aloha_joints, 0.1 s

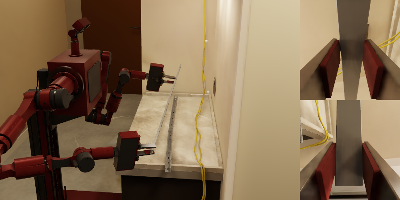R joints 97 -9 -104 -117 74 4 -74, 436 -453 155, 88 47 -11, 19 -12 97, 23. L joints -86 -125 151 -141 75 78 94, 490 271 232, 98 14 -16, -18 12 -98, 23. Camera 559 -1715 829, -10 93 -34, 99 10 0
[-1.500, -2.180, 2.634, -2.453, 1.316, 1.353, 1.643, 0.25, 1.689, -0.154, -1.809, -2.037, 1.292, 0.074, -1.291, 0.26]

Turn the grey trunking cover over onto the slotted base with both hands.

[-1.520, -2.205, 2.617, -2.442, 1.314, 1.394, 1.665, 0.00, 1.831, -0.118, -1.923, -2.039, 1.381, 0.115, -1.317, 0.00]
